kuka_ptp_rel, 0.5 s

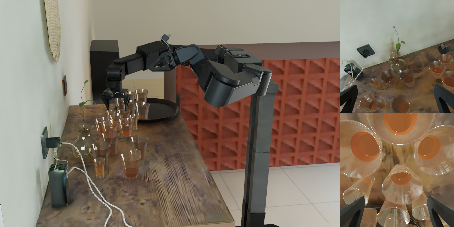R joints -95 4 106 -42 -101 37 81, 582 -13 111, -1 2 -100, 96 -27 -2, 82. L joints 104 -54 -82 135 48 61 -82, 424 225 358, 93 1 -36, -11 -95 -30, 99. Camera 506 1788 737, -9 -94 -34, -100 10 0

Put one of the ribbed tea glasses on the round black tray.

R: PTP_REL {A1 -0.34, A2 -0.28, A3 2.24, A4 0.31, A5 -1.50, A6 0.59, A7 -0.56}
R: GRIP(83.4)
